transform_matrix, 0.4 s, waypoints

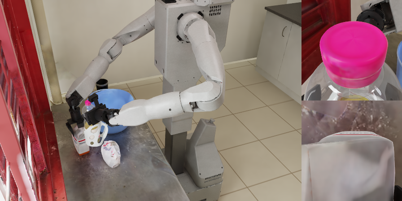R 665 84 131, -5 20 -98, 99 17 -1, 78. L 617 254 380, 44 -83 -34, -88 -47 0, 64. Base. Head 0 61. Camera 753 1529 1307, -28 -78 -56, -94 34 0
right matrix: -0.165 0.985 -0.047 0.665 0.965 0.171 0.199 0.084 0.204 -0.012 -0.979 0.131; gripper: 0.078
left matrix: 0.161 -0.881 0.445 0.617 -0.297 -0.473 -0.830 0.254 0.941 0.002 -0.338 0.380; gripper: 0.064
base: 0.000 0.000 0.000
head: 0.000 1.057

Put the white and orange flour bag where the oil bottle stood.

right matrix: -0.154 0.987 -0.045 0.674 0.968 0.160 0.193 0.083 0.197 -0.014 -0.980 0.183; gripper: 0.079
left matrix: 0.164 -0.882 0.442 0.617 -0.300 -0.471 -0.829 0.254 0.940 0.004 -0.342 0.380; gripper: 0.023
base: 0.000 0.000 0.001
